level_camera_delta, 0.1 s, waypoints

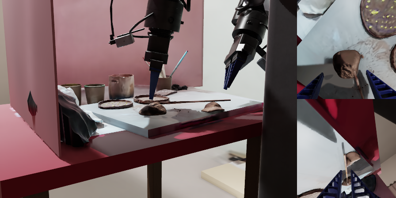R 217 137 931, -35 82 -45, 16 -42 -89, 17. L 8 144 857, -21 98 1, 6 0 100, 81. Camera 215, 0 18 98, 100 0 0

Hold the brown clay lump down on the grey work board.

R500500500500500500499 L500502501500500500499
